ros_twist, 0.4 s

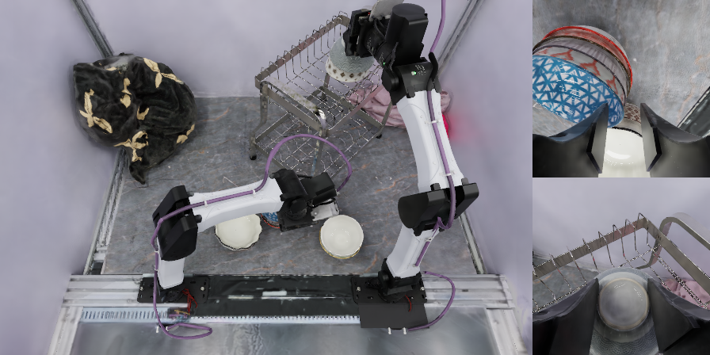R 526 -194 452, 96 25 -12, 25 -97 -1, 50. L 173 -16 111, 19 -10 -98, -97 -19 -16, 32. Camera -170 9 954, 50 3 -87, 1 -100 -3

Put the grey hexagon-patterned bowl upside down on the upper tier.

right_twist: {linear: {x: 0.001, y: -0.001, z: -0.014}, angular: {x: 0.00, y: -0.01, z: 0.00}}
right_gripper: {position: 0.009}
left_twist: {linear: {x: 0.001, y: -0.005, z: 0.000}, angular: {x: -0.02, y: 0.00, z: -0.01}}
left_gripper: {position: 0.032}
